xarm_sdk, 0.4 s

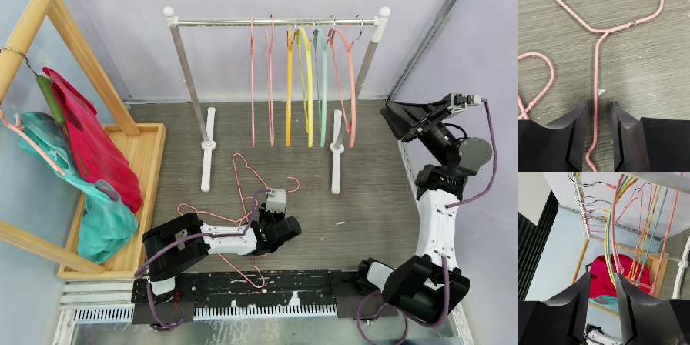R 336 -291 437, 79 57 22, 31 -7 -95, 31. L 222 -36 19, 78 -16 -61, -18 -98 2, 26. Camera -86 28 947, 46 -2 -89, -3 -100 1
right.set_servo_cartesian([335.7, -291.3, 436.7, -77.1, -13.1, -57.5])
right.set_gripper_position(307)
left.set_servo_cartesian([222.4, -35.6, 19.0, 178.4, -52.7, -9.2])
left.set_gripper_position(259)

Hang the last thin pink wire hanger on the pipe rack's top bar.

right.set_servo_cartesian([335.6, -291.2, 436.7, -77.2, -13.0, -57.4])
right.set_gripper_position(310)
left.set_servo_cartesian([221.5, -34.2, 16.0, 179.2, -52.2, -9.8])
left.set_gripper_position(0)
